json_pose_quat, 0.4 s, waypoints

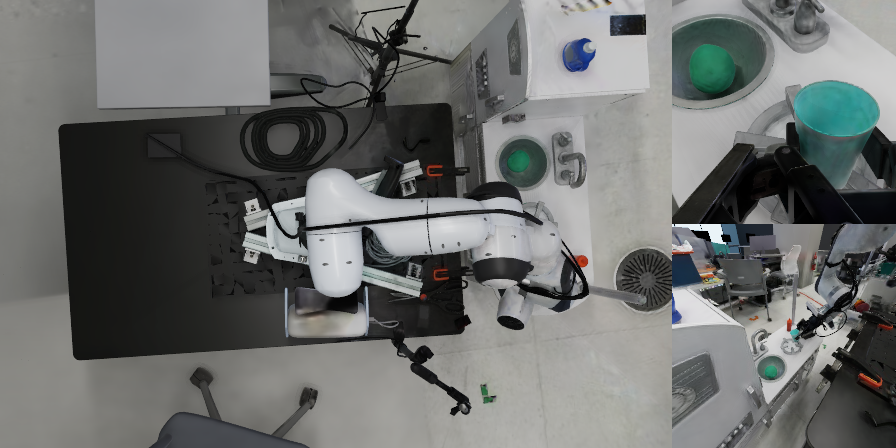R 603 -23 85, 44 65 -62, 83 -56 1, 46. Camera -58 22 2029, 5 0 -100, 100 -3 5
{"arm": {"position": [0.603, -0.023, 0.085], "rotation": [0.203, -0.792, -0.425, -0.388], "gripper": 0.046}}

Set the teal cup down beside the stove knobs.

{"arm": {"position": [0.564, -0.045, 0.083], "rotation": [0.103, -0.869, -0.465, -0.134], "gripper": 0.005}}
